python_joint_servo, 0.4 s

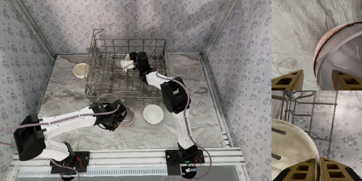R joints 25 130 93 23 2 -92, 594 -28 156, 88 39 -25, 22 13 97, 6. L joints -59 85 55 -44 -2 -104, 168 51 76, 17 -20 -97, 71 -66 26, 34. Camera -119 -48 902, 51 0 -86, -2 -100 -1
right.servo_j([0.441, 2.276, 1.627, 0.403, 0.027, -1.597])
right.gripper.move(0.006)
left.servo_j([-1.030, 1.490, 0.964, -0.773, -0.031, -1.810])
left.gripper.move(0.034)

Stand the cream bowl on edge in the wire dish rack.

right.servo_j([0.439, 2.278, 1.621, 0.402, 0.023, -1.594])
right.gripper.move(0.000)
left.servo_j([-1.031, 1.485, 0.960, -0.771, -0.032, -1.807])
left.gripper.move(0.030)
